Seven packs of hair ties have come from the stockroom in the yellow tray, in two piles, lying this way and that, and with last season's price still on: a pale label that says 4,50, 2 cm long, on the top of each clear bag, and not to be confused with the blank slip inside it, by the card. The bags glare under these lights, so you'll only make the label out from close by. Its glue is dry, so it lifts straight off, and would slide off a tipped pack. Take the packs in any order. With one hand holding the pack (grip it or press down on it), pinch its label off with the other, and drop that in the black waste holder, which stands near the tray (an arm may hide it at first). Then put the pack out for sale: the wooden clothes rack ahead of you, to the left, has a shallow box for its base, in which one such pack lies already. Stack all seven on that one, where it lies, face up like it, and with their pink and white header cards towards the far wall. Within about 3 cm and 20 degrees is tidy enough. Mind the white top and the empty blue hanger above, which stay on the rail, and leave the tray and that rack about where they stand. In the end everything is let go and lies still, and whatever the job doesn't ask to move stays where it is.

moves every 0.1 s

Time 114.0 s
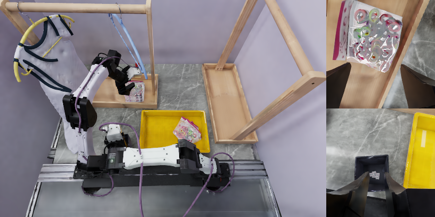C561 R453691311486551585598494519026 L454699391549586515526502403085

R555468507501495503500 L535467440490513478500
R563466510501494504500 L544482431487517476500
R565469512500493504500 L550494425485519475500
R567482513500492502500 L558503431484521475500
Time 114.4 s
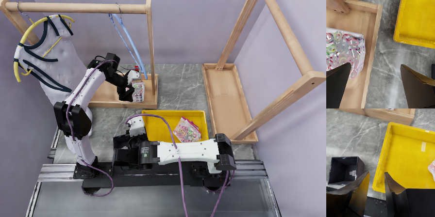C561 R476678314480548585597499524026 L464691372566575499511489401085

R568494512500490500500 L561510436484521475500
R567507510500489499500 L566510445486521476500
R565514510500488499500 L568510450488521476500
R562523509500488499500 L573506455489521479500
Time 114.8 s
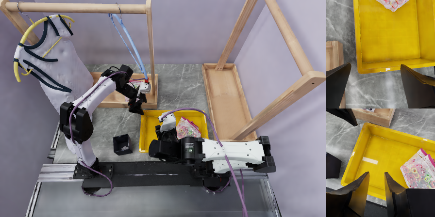C561 R504677317473546584595500531026 L483694354576560475487476404085

R560530509500487499500 L576506459488521481500
R556537508500487499500 L578508463486520485500
R553542507500486498500 L580512468484519488500
R546548506500485498500 L581510473485516491500
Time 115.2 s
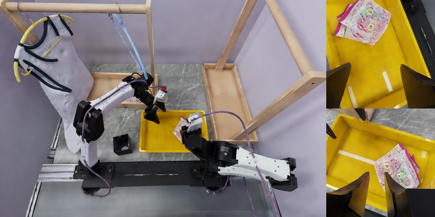C561 R529688321468543584594504534026 L506695341575547453462473412085

R540554504500484497500 L580506473486515493500
R522556501499482496500 L577507474487514495500
R504555497497480495500 L574511475487513497500
R486540494494478495500 L555522480486509500500
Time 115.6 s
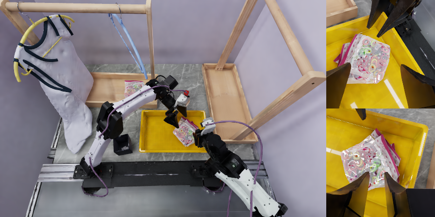C561 R544705323470545584594501533026 L532695333570539440446474420085

R478527493492479495500 L536532483486506503500
R479512495494484497500 L515536489486503506500
R483508498495489498500 L506532498488501506500
R486505500496492500500 L503523501491500504500
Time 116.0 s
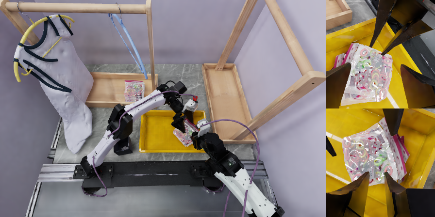C561 R542711321463551577590500543026 L538702329566537435444467424085

R487502500498494501500 L501517499492500503500
R488501501498494501500 L499513498492500503500
R489501501499495501500 L500513498493500502500
R490501501499495501500 L500513498493500502500
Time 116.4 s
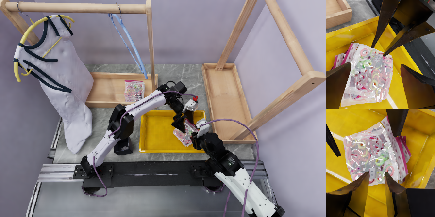C561 R541711321462552577589500545026 L538702329566536434444466425085

R490501502499496501500 L500513499493500502500
R491501501499496501500 L499514499494500502500
R493500501499497501500 L499514500495500503500
R495499500 L499510501497500502500
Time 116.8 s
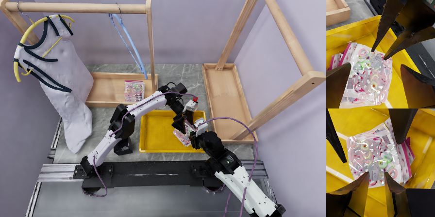C561 R539711321459553575588501547026 L539705328565534432444461427085

R497498500 L499504501
L499498501
L499494501
L499494500
L499494500
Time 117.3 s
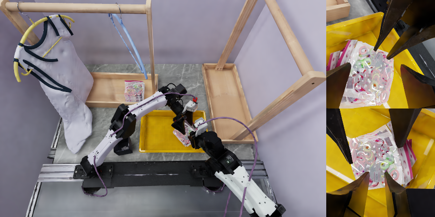C561 R539711322458552575588501548026 L538707329565534432445459427085

L500494500
L500494500
L500494501
L501494501
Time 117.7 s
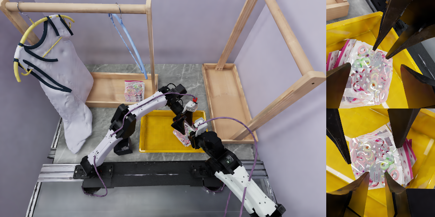C561 R539711322458552574588501548026 L538707328565534432445458427085

L501494501
L501495501
L501497501
L500497501
L500497500
L500498500
L500498500
L500498500
L500498500
L500498500
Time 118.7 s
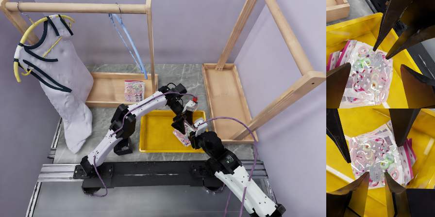C561 R539711321458553574588501548026 L538707329565534432445459427085

L500498500
hold
hold
hold
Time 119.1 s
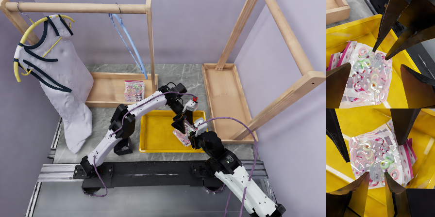C561 R539711321458553574588501548026 L538705329565533432445460427085

L500503500
L500503500
L500503500
R498503502498501499500 L494505503501501500460
R495506503496501497500 L489508507502501498460
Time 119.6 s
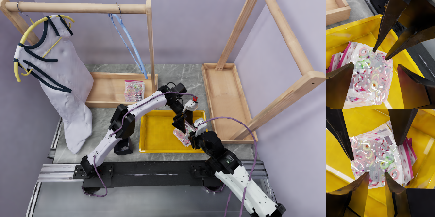C561 R539712321459554573587501548026 L538705329566534432444462427061

R496509502494501496500 L489509507501501499460
R497507503495502497500 L491511504499501501460
R498499505499503501500 L494512499497501503464
R497493506502503503500 L497515495496501504480
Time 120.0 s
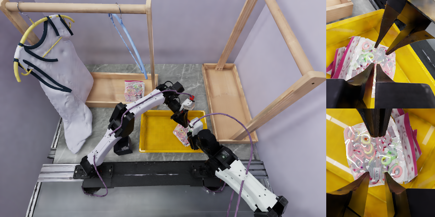C561 R539717321463563568587498549026 L536706332566534433443465426004

R497492505503503504500 L499514495496501504500
R498493504502502504500 L499517496496501504500
R498493504502502504500 L499520496495501505500
R498493504502502504500 L499523496495501505500
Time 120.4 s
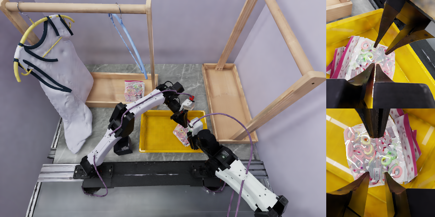C561 R538716321463562569587498549026 L535706332566534433443464426004

R497493504502501504500 L500525496494501506500
R498494503502501503500 L500527496494500505500
R498495502 L500526496494500505500
R499497501 L500523496495500505500
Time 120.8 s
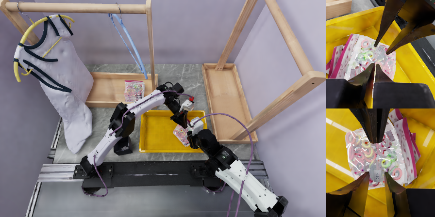C561 R538715321462560570588500548026 L535708331565534432443464426004

R499498500 L500520496495500505500
L500519496495500505500
L500519496495500505500
L500519496495500504500
L500518496495500504500
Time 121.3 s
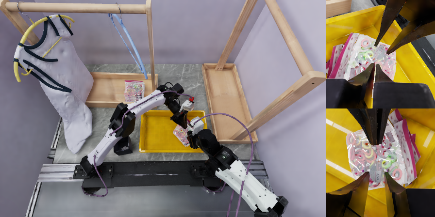C561 R538715322462560571588500548026 L535710331565534432444462427004

L500516497496501504500
L500510497497501503500
L500503497
L501493499
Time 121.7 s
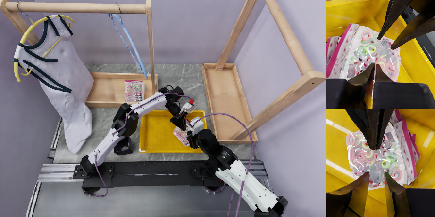C561 R538715322462560571588500548026 L535716331563534431446455429004

L502488501502500497500
L502488501502500497500
L501490501502500497500
L502490501502500497500
L501490501502500497500
L501491501502500498500
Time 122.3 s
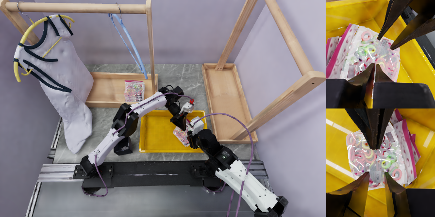C561 R538715322462560571588500548026 L535716331564534431446456428004

L501491501
L501493500
L500496500
hold
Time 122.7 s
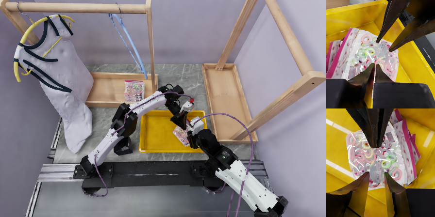C561 R538715322462560571588500548026 L535713331564534431445458428004

hold
L500503500
L500503499
L500503500
L500503500
L500503500
L500503500
L500503500
L500503500
R501502500499500499500 L500506498
R501504500498501498500 L500508497499500501500
R500505500497501498500 L500511497
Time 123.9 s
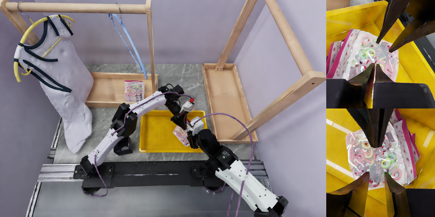C561 R538715322462560570588500547026 L535713331564534431445459428004

R501507499496501497500 L499513496498500503500
R500508499496500497500 L498514497497500503500
R500507499496500498500 L498515498497500503500
R500505499497500499500 L498515498497500503500
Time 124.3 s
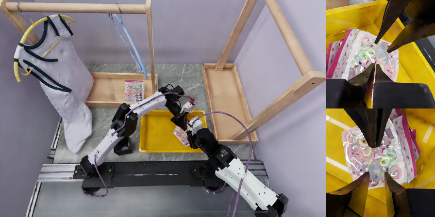C561 R538717321464564569588499547026 L535714331564534431445458428004

R499503499 L498514498497500503500
R499503499 L498514498497500503500
R499503499 L498514498498500503500
R499503499 L498514498497500503500
R499503500 L498514498497500503500
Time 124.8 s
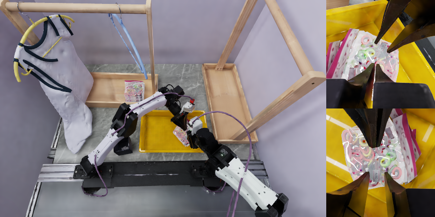C561 R538717321465564568588499547026 L535714331564534431445458428004

R499503500 L498514498498500503500
R499503499 L498513498498500503500
R500502499 L498511499
R500502499 L498507499
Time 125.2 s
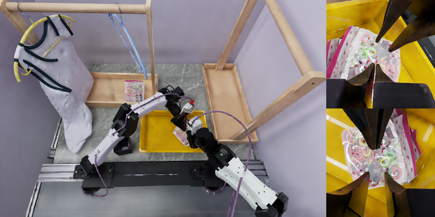C561 R538717322465564568589499547026 L535716330564534431445456429004

R500502499 L498504499
R500502498 L498503499
R500502498 L498503499
R500502498 L498503500
R500502499 L499503500
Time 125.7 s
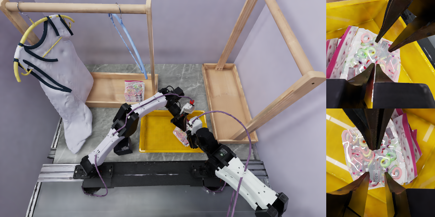C561 R538717321464564568588500547026 L535716330563533430445456429004

R501502499 L499503500
R501502499 L499503500
R501502499 L499503500
R501502499 L499502500
R501502499 L499502500
R501502499 L499502500
L499502501
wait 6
R500500500500500500479 L500501501
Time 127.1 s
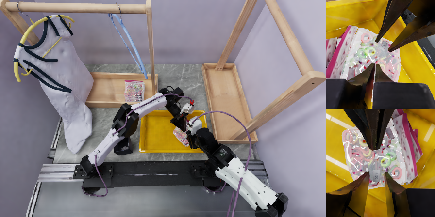C561 R538717321464564568588500547023 L535717330563533430445455429004

R500498500501500501479 L500500500500500500500
R500498500500500501486
hold
hold
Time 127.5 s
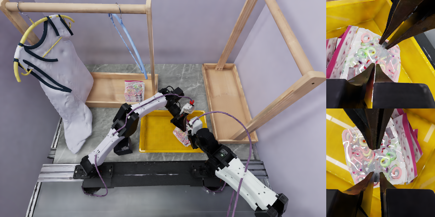C561 R538717321464564568588500547010 L535717330563533430445455429003

hold
hold
hold
hold
hold
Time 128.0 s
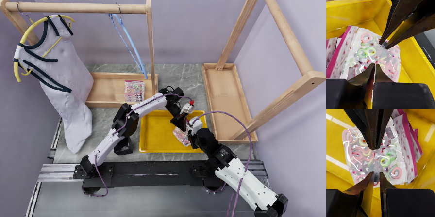C561 R538717321463564568588501547010 L535717330563533430445455429003

hold
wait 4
R499489502505500504490
R498481503509500507490
R491461499512500508490
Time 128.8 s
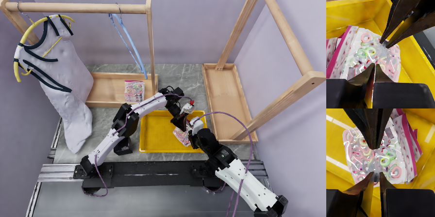C561 R538715321462561569588502547010 L535717330563533430445455429003

R483446495513500508490
R464446482512502506490 L500495500501500499500
R452454473511505504490 L501490500502500498500
R454483472509511502490 L501472501504500495500
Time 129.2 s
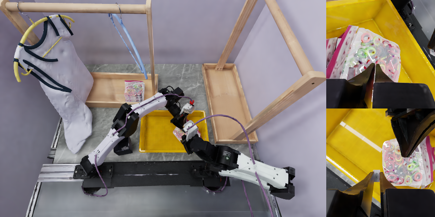C561 R523702310449555566579500561010 L535717330563533430445455429003

R464501482510520503490 L502454501507500492500
R480504499511524508490 L500453501512498497500
R484497503510520513490 L499453501517497501500
R489486507508514515490 L499456500522497504500
